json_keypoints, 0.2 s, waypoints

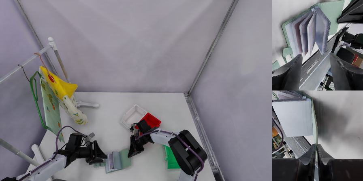R 190 -22 43, -21 72 -67, 16 -65 -74, 3. L 164 132 68, 21 -78 -58, 17 -56 81, 45. Camera -59 -36 893, 68 -3 -73, -1 -100 3
{"right": {"points": [214.5, -108.3, 123.6, 188.0, -15.0, 52.1, 191.6, -30.0, 34.9]}, "left": {"points": [139.5, 225.7, 137.7, 169.8, 113.2, 94.0, 158.9, 149.8, 41.0]}}

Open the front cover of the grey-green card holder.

{"right": {"points": [208.3, -120.4, 102.6, 179.2, -20.5, 42.0, 182.0, -31.7, 25.6]}, "left": {"points": [139.4, 225.6, 137.8, 169.7, 113.2, 93.9, 158.9, 149.8, 41.1]}}
